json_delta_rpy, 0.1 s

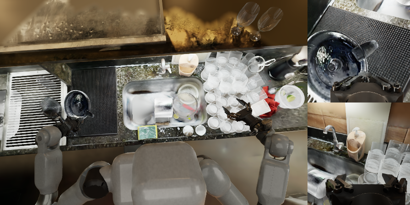R 304 -441 420, 75 33 -57, 41 -91 1, 89. L 305 405 280, 43 -21 -88, -82 -49 -29, 3. Camera 111 -14 1377, 23 -2 -97, -8 -100 0

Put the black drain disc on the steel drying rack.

{"left": {"position": {"x": -10.5, "y": 27.8, "z": -0.9}, "rotation": {"roll": 1.6, "pitch": 1.2, "yaw": 2.5}, "grip": 0.00}}
